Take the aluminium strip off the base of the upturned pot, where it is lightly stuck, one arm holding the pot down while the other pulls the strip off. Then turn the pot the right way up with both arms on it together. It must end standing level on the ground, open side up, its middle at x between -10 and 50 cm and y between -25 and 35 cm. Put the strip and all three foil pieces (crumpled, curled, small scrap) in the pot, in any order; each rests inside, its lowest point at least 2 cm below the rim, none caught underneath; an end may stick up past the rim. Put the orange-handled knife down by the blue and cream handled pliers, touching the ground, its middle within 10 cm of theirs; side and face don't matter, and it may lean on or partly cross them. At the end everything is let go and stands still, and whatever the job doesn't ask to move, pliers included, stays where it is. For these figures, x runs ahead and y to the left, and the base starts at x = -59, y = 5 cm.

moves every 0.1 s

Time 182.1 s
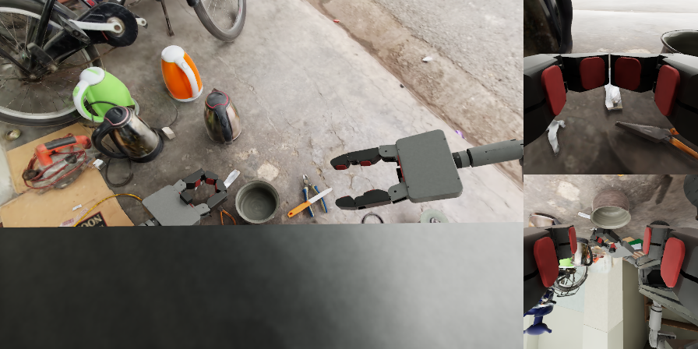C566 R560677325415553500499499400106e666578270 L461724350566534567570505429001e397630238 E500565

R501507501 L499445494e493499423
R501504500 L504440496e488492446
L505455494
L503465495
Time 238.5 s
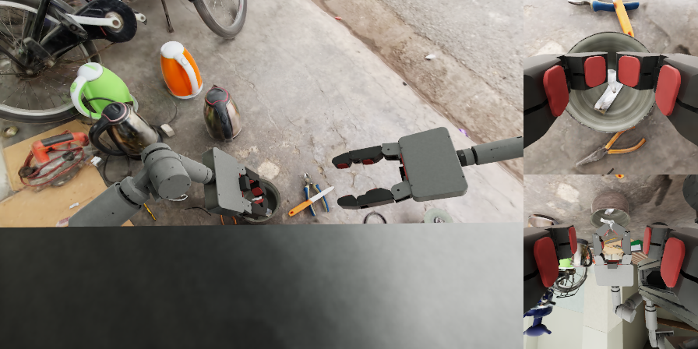C566 R566674319415553500499499400106e672577263 L507713319550586508512503401002e407627258 E500565

L502507501
L502506501
L502506500
L501504500
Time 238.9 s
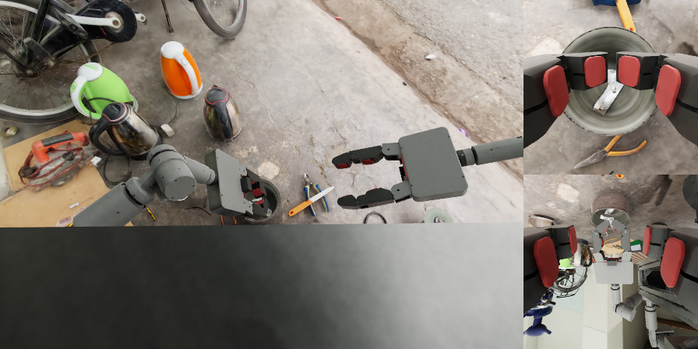C566 R566674319415553500499499400106e672577263 L508716320549587508512503401002e408627259 E500565

L501504500500500501500e498498506
L501504500e499497507
L501504500
L501504500
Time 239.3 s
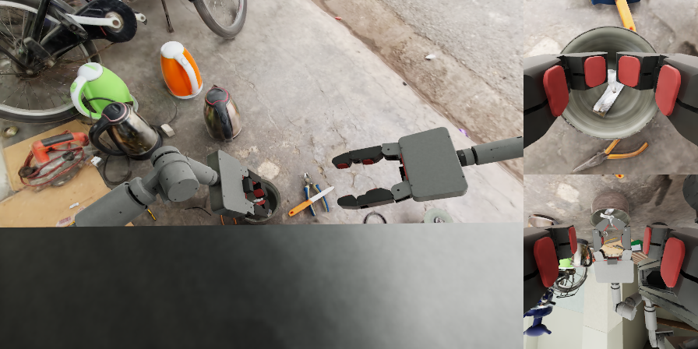C566 R566674319415553500499499400106e672577263 L508717319548587508512503401002e407627260 E500565

L501503500
L501503500499500501500
L501503500
L501503500
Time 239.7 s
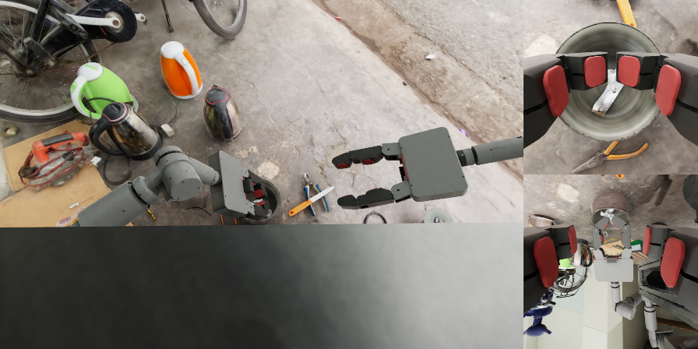C566 R566674319415553500499499400106e672577263 L508719319547588508512502401002e408626261 E500565

L501503500
L501503500
L501503500500500501500
L501503500
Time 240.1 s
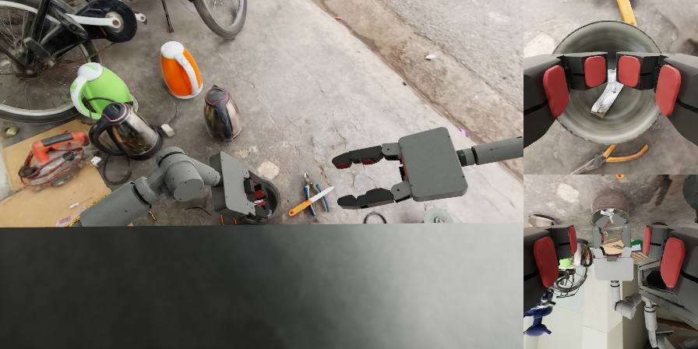C566 R566674319415553500499499400106e672577263 L509721319547588507512502401002e409626261 E500565

L501503500
L501503500
hold
hold
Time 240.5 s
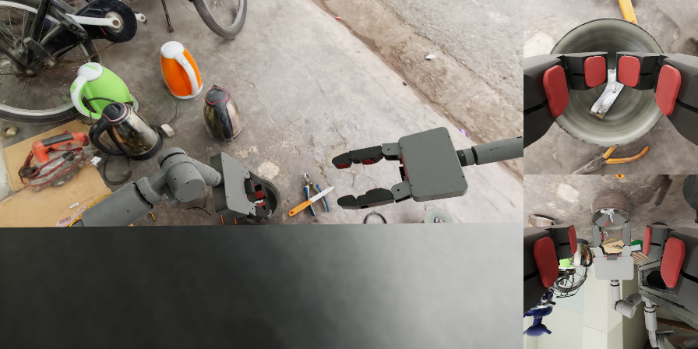C566 R566674319415553500499499400106e672577263 L509722319547588507512502401002e409626261 E500565

hold
hold
L500500500500500500514
L500500500500500500507
L500501500500500500510
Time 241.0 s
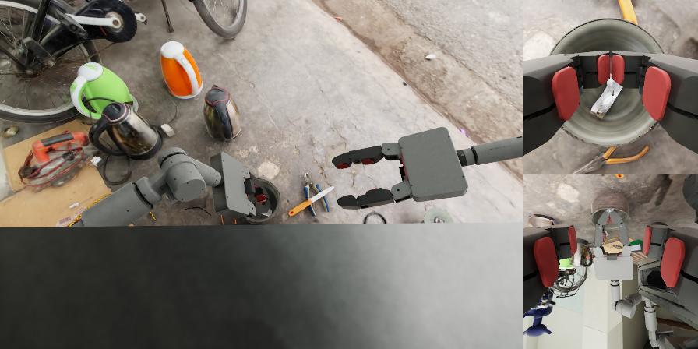C566 R566674319415553500499499400106e672577263 L509722319547588507512502401012e409626261 E500565

L500502499500500500510
L500504500500500500510
L500505500500500500513
L500502500500500500528
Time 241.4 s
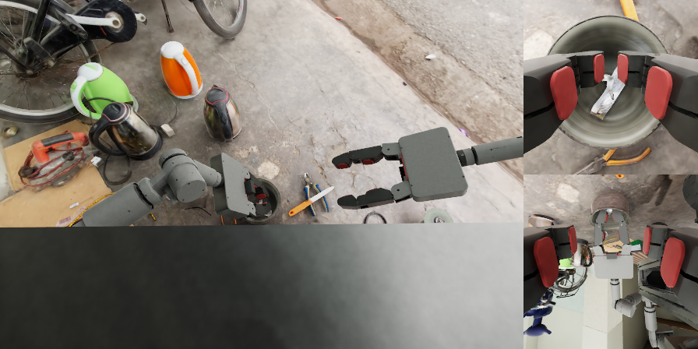C566 R566674319415553500499499400106e672577263 L509723320547588508512502401031e409626261 E500565

L500500500500500500507
hold
L500500500500500500517
hold
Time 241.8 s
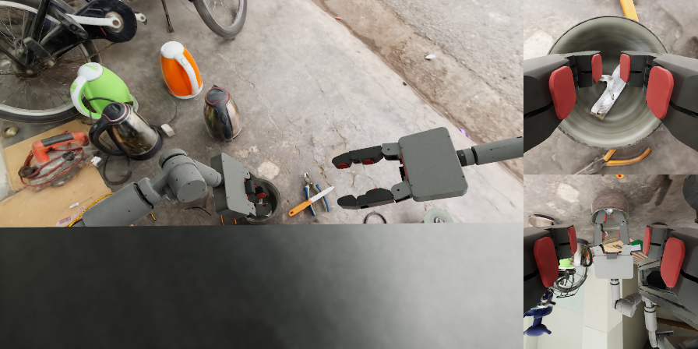C566 R566674319415553500499499400106e672577263 L509723320547588508512502401024e409626261 E500565

hold
L500500500500500500516
hold
hold
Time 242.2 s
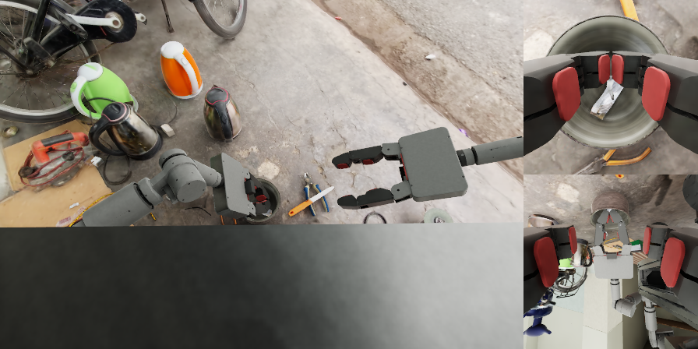C566 R566674319415553500499499400106e672577263 L509723320547588508512502401025e409626261 E500565

L500500500500500500521
hold
hold
L500500500500500500516
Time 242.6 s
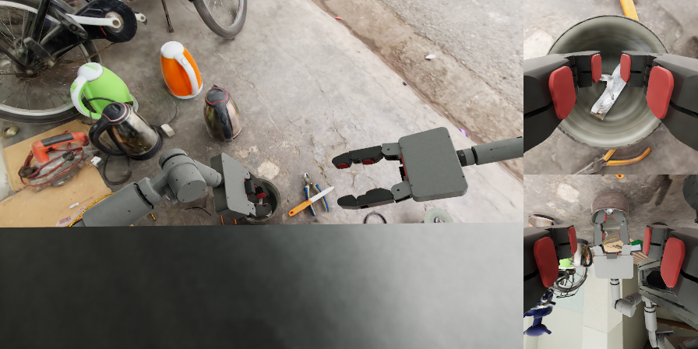C566 R566674319415553500499499400106e672577263 L509723320547588508512502401037e409626261 E500565

hold
hold
L500500500500500500517
hold
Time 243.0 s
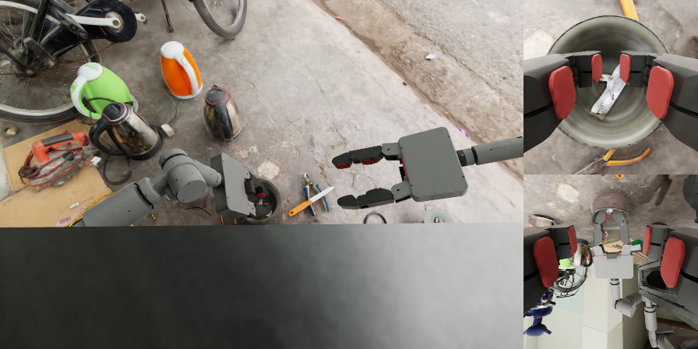C566 R566674319415553500499499400106e672577263 L509723320547588508512502401023e409626261 E500565

hold
L500500500500500500521
hold
hold
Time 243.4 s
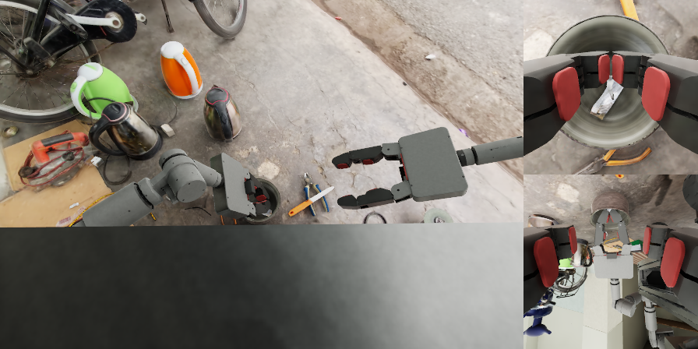C566 R566674319415553500499499400106e672577263 L509723320547588508512502401025e409626261 E500565

L500499500500500500516
hold
hold
L500500500500500500516
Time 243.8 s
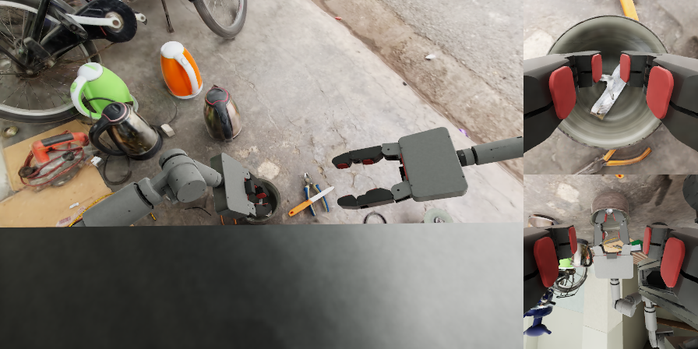C566 R566674319415553500499499400106e672577263 L509723320547588508512502401037e409626261 E500565

hold
hold
L500500500500500500516
hold
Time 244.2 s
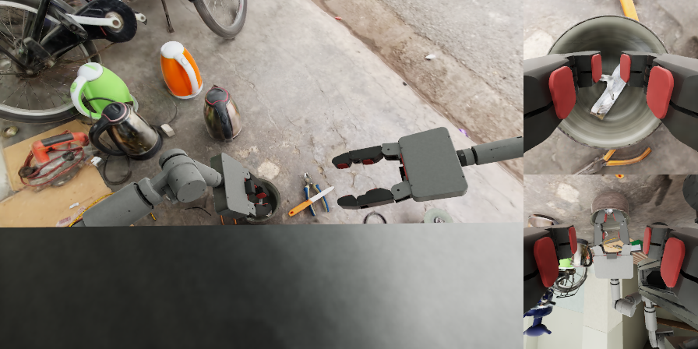C566 R566674319415553500499499400106e672577263 L509723320547588508512502401026e409626261 E500565

hold
L500500500500500500516
hold
hold
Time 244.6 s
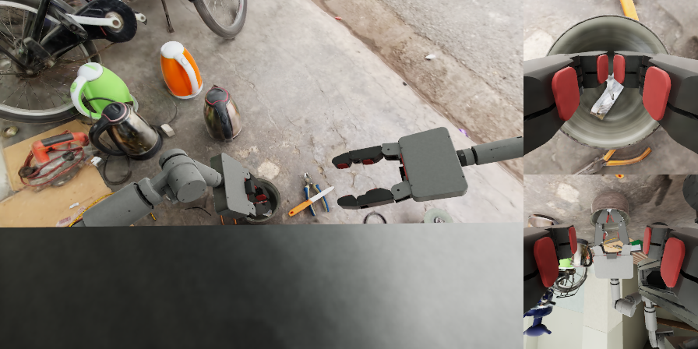C566 R566674319415553500499499400106e672577263 L509723320547588508512502401025e409626261 E500565

L500500500500500500515
L500500500500500500510
hold
L500500500500500500512
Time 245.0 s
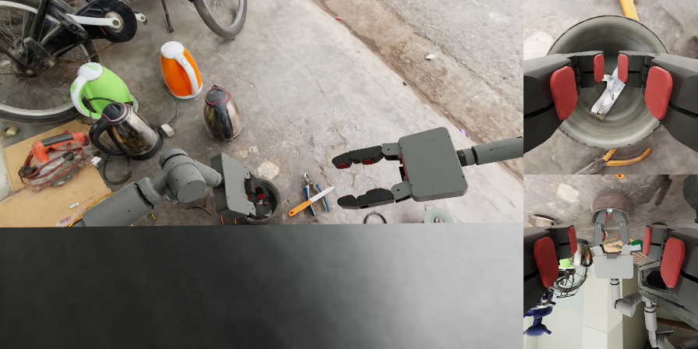C566 R566674319415553500499499400106e672577263 L509723320547588508512502401034e409626261 E500565

L500499500500500500509
hold
L500500500500500500511
L500500500500500500509
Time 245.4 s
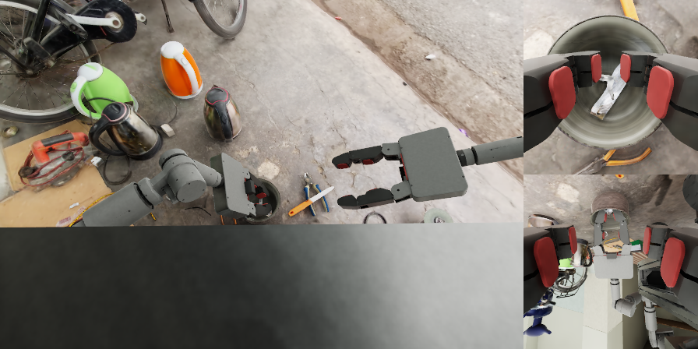C566 R566674319415553500499499400106e672577263 L509723320547588508512502401030e409626261 E500565

hold
L499492500500500500512
L497485499500500500510
L493473499
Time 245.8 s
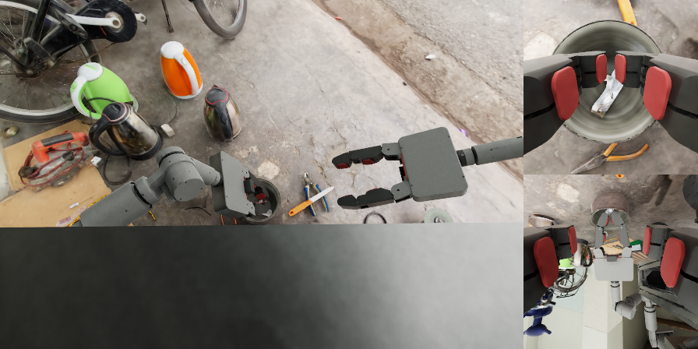C566 R566674319415553500499499400106e672577263 L508719319547588508512502401026e409626261 E500565

L490463498500500500514
L486458498500500500533
L485456498500500500519
L486459498500500501540
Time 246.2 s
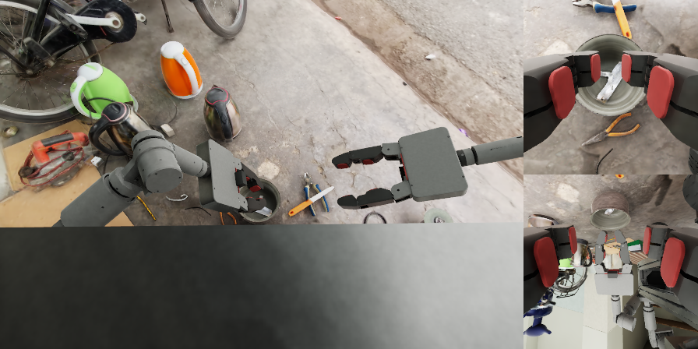C566 R566674319415553500499499400106e672577263 L503701319546588508512503401063e406626263 E500565

L487463498500500501540
L493480499500500500527
L498495500500500500530
L500500500500500500510
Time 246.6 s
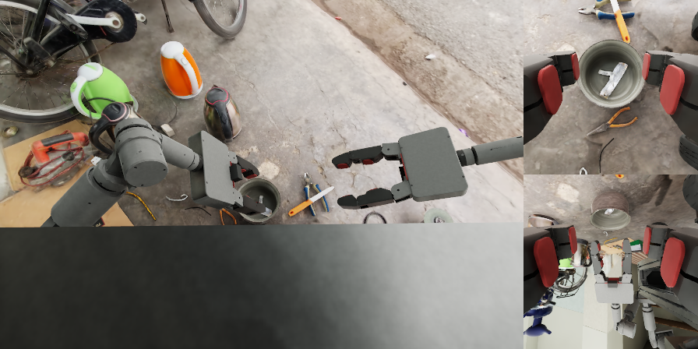C566 R566674319415553500499499400106e672577262 L501693319547588508512503401106e405624266 E500565

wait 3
B499504495
B497509490
B496513485
B495517481
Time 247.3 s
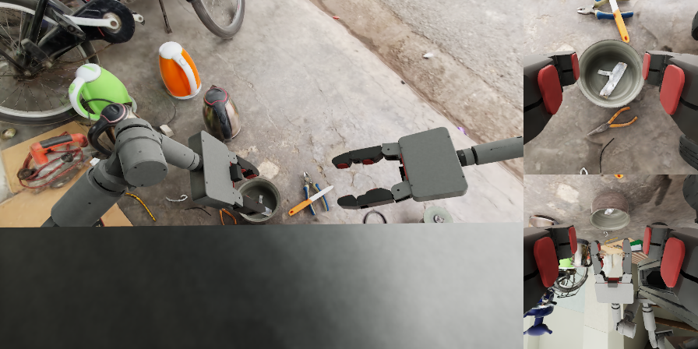C566 R566674318415553500499499400106e672577262 L501693319546588508511503401106e405624266 E500565

B495518479
B495519478
B494519478
B494519478
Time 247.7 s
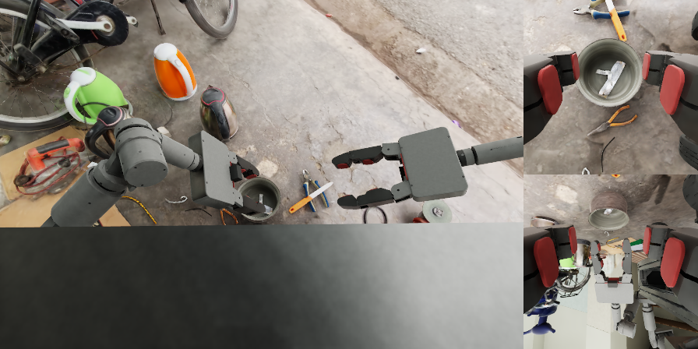C566 R557675323415553500499499400106e663578267 L492694324546588508511503401106e396625271 E500565

B494519477
B494518478
B494518477
B494518477
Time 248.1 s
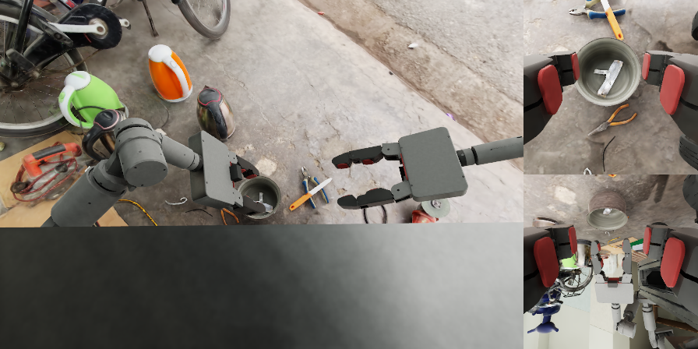C566 R561674321415553500500499400106e668576265 L496693321546588508512503401106e401624267 E500565

B495519477
B495519477
B495519477
B494519478
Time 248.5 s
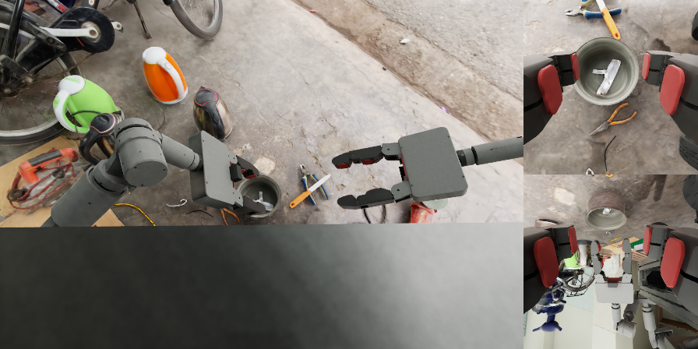C566 R562673322415553500500499400106e668575266 L497692322546588508512503401106e401623268 E500565

B494518478
B494518478
B494518478
B494519477
